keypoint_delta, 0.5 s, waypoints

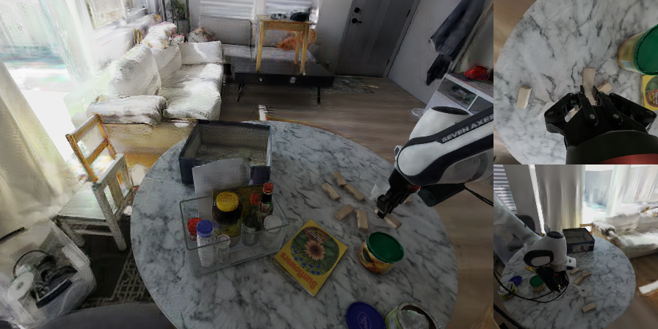R 466 548 483, 0 100 -2, -88 -1 -47, 25. Camera 600, 4 63 78, 100 -7 0

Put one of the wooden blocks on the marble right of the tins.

R548507488479499496524500514
